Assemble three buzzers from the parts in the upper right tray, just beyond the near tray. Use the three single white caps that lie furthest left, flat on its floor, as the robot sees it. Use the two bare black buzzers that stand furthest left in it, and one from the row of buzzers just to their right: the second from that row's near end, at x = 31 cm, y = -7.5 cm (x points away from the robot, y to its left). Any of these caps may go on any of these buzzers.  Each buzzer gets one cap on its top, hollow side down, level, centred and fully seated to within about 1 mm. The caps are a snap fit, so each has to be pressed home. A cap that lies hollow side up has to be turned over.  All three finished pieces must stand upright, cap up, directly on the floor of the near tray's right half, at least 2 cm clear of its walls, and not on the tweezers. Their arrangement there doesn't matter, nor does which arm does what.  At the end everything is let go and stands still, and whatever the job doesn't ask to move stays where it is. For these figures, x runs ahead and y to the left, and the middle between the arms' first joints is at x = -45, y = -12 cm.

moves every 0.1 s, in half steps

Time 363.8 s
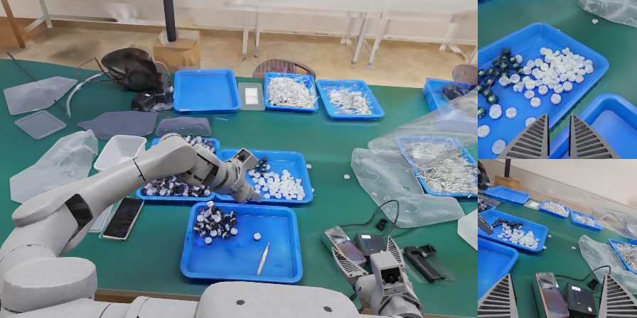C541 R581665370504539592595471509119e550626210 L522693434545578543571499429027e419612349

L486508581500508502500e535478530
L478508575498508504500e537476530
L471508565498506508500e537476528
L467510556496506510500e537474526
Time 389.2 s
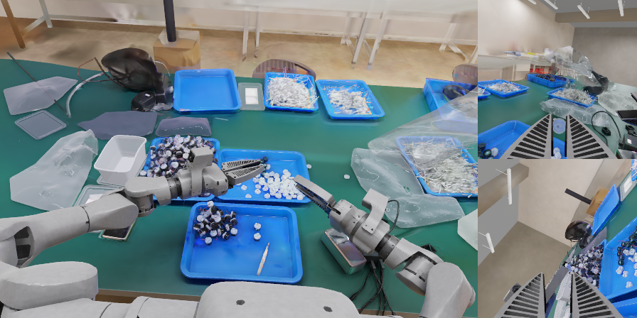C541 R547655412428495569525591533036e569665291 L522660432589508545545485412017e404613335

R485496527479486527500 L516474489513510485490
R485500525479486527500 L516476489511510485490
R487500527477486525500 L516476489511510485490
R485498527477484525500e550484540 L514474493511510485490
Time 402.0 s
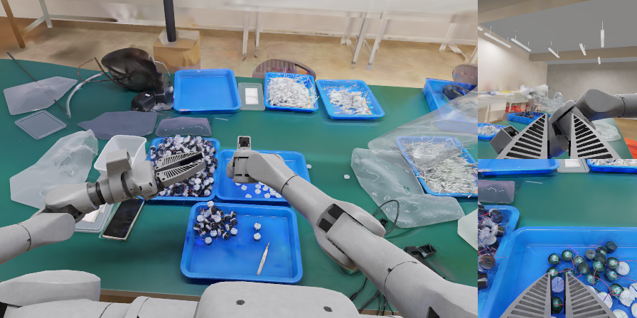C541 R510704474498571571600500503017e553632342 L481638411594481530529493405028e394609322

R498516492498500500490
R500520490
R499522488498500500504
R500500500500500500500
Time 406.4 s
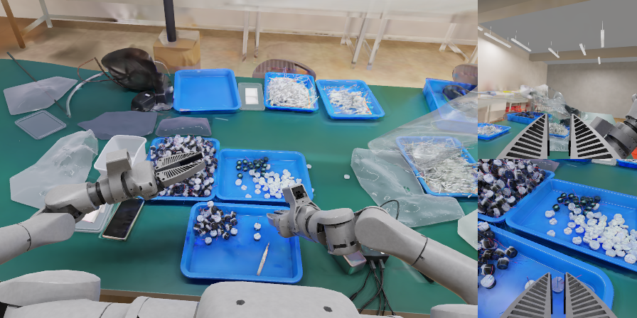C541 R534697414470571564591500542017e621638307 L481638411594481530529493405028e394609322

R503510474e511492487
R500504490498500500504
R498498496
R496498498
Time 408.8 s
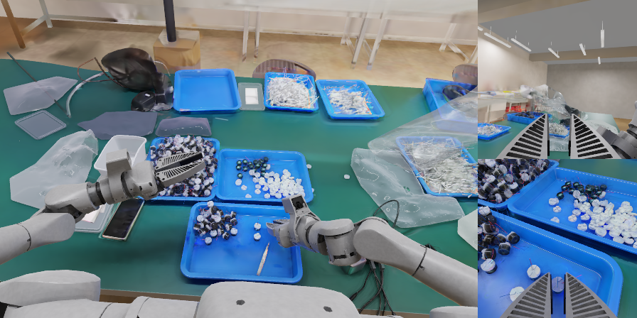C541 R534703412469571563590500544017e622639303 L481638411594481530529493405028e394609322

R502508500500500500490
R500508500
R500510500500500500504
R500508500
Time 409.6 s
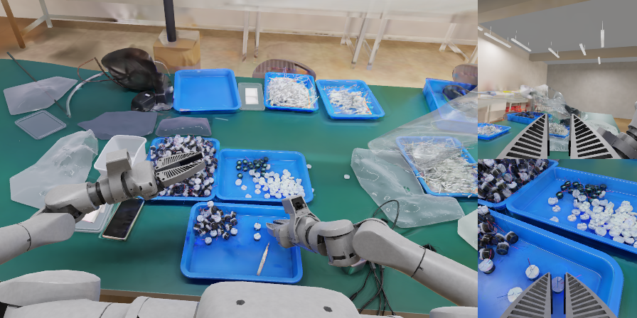C541 R534704413469571564590500544017e622639303 L481638411594481530529493405028e394609322

R500500500
hold
R500502500500500500490
R500500500500500500514
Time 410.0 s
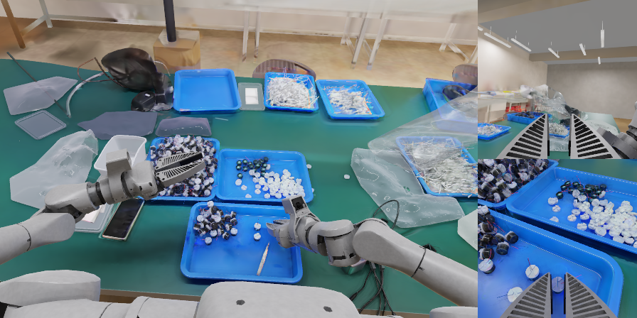C541 R534704413469571564590500544017e622639303 L481638411594481530529493405028e394609322

R500500500500500500513
R500498500500500500510
R500496500
R500476500
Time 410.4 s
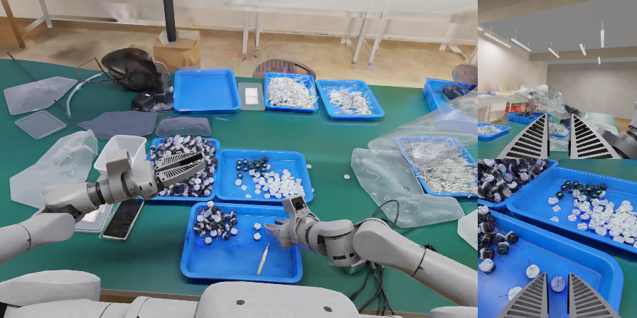C541 R533704412469571563590501544027e622639303 L481638411594481530529493405028e394609322

R500458500
R506434498
R509420488
R521418469
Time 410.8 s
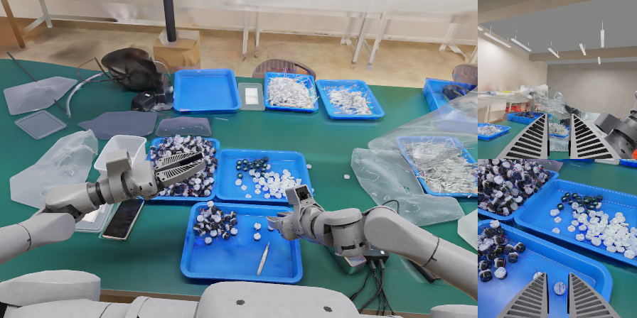C541 R534691409469571563590501544027e625634305 L481638411594481530529493405028e394609322

R528424455
R521458471
R510490492
hold
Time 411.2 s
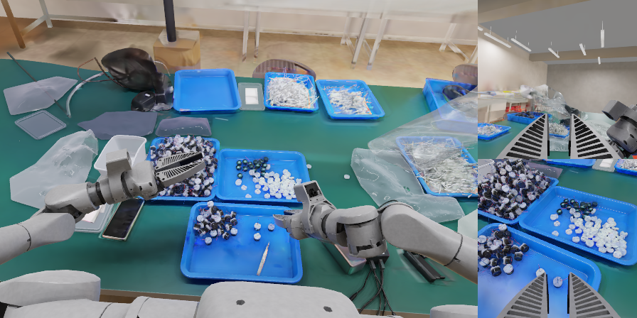C541 R537683404469571563590500544027e630628302 L481638411594481530529493405028e394609322

hold
hold
hold
hold
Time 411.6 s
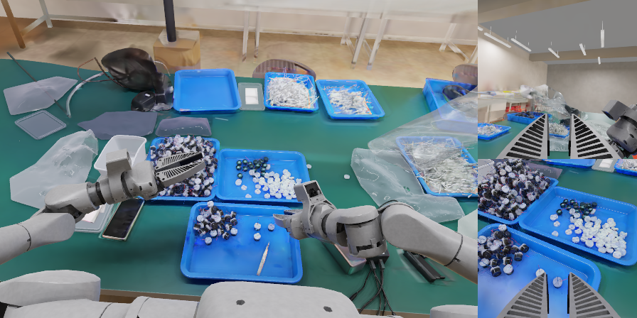C541 R537683405469571563590500544027e630628302 L481638411594481530529493405028e394609322

hold
hold
hold
hold
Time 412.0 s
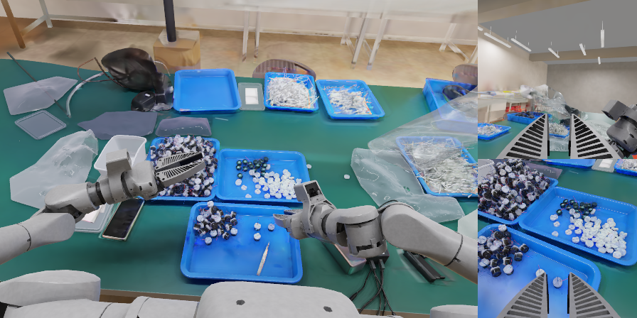C541 R537683405469571564590500544027e630628302 L481638411594481530529493405028e394609322

hold
hold
hold
hold
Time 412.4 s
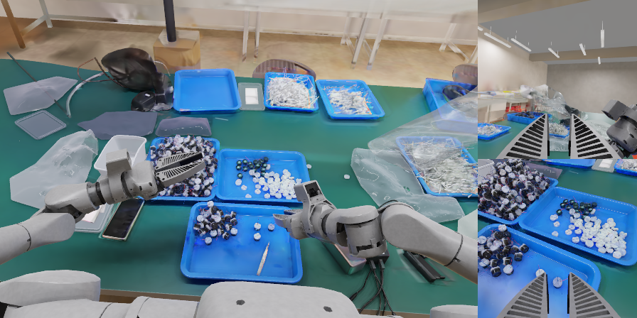C541 R537683405469571564590500544027e630628302 L481638411594481530529493405028e394609322

done
